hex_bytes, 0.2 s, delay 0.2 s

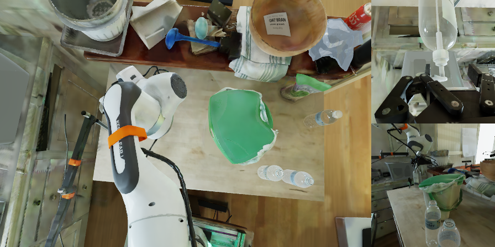R -280 745 179, -77 63 1, -4 -4 -100, 66. Camera 995, 0 99 14, 100 0 0

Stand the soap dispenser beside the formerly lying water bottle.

80D800832800800800425
